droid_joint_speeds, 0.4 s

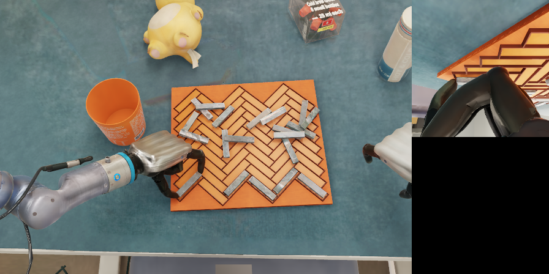R joints 30 -65 -6 -106 -79 55 -33, 302 -260 86, -22 27 -94, 77 64 0, 71, tips -38 86 122, -51 143 130, -52 80 88, -62 79 67, -76 79 55. L joints -46 -84 0 -88 76 39 3, 303 104 23, -43 -51 -75, 76 -65 0, 60, tips 22 87 123, 39 138 134, 41 76 89, 54 80 72, 68 78 57. Camera -3 -3 862, 44 8 -90, 5 -100 -6

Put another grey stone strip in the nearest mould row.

[0.00, 0.00, 0.00, 0.00, 0.00, 0.00, 0.00, 0.26, 0.000, 0.000, 0.000, 0.000, 0.000, 0.000, 0.000, 0.000, 0.000, 0.000, 0.000, 0.000, 0.000, 0.000, 0.000, -0.01, 0.01, 0.00, 0.00, 0.01, -0.01, -0.02, 0.26, 0.003, -0.009, 0.008, -0.001, 0.010, -0.001, 0.000, 0.000, 0.000, 0.000, 0.000, 0.000, 0.000, 0.000, 0.000]
